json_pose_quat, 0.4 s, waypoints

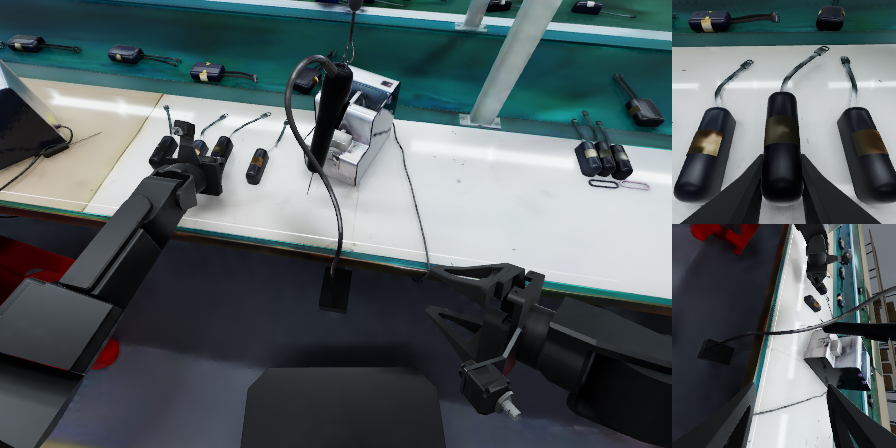R 324 -97 190, 56 68 -47, 63 2 78, 53. L 659 282 39, 86 -15 -49, -17 -98 0, 27. Base. Camera 221 25 533, 50 0 -87, 0 -100 0
{"right": {"position": [0.324, -0.097, 0.190], "rotation": [0.051, 0.479, 0.711, 0.512], "gripper": 0.053}, "left": {"position": [0.659, 0.282, 0.039], "rotation": [0.044, 0.859, -0.075, 0.505], "gripper": 0.027}, "base": [0.000, 0.000, 0.000]}

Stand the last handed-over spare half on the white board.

{"right": {"gripper": 0.054}, "left": {"position": [0.658, 0.282, 0.018], "rotation": [0.043, 0.861, -0.074, 0.501], "gripper": 0.014}}
